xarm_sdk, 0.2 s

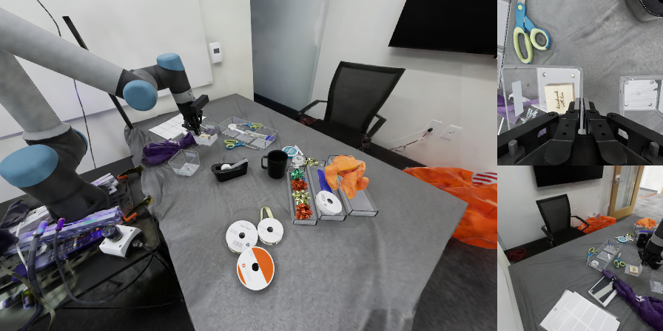R 494 39 149, 10 6 -99, -83 -54 -12, 3. Camera 311 -657 537, 40 62 -67, 81 -58 -6
arm.set_servo_cartesian([494.3, 38.6, 148.9, -173.4, 0.0, -56.8])
arm.set_gripper_position(30)

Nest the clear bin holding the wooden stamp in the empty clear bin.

arm.set_servo_cartesian([495.6, 38.8, 161.1, -173.1, -0.4, -56.8])
arm.set_gripper_position(0)
